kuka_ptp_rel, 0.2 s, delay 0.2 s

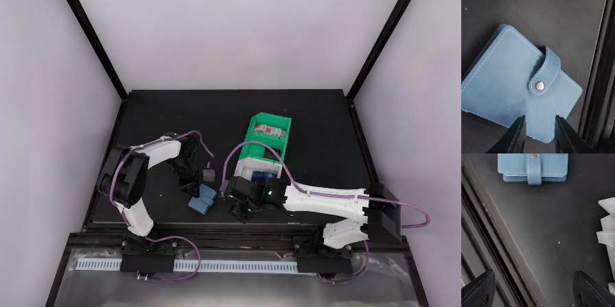R joints 72 79 55 -42 4 9, 108 -7 130, 20 37 -91, 88 -47 0, 55. L joints -22 100 58 -64 25 58, 185 150 57, -39 -30 -87, -88 -16 44, 20. Camera -182 -3 965, 51 3 -86, 2 -100 -2

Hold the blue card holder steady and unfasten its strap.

R: PTP_REL {A1 -0.11, A2 4.64, A3 1.96, A4 3.03, A5 0.02, A6 -0.04}
R: GRIP(46.8)
L: PTP_REL {A1 2.13, A2 0.66, A3 -0.41, A4 -0.34, A5 1.98, A6 -2.12}
L: GRIP(12.7)
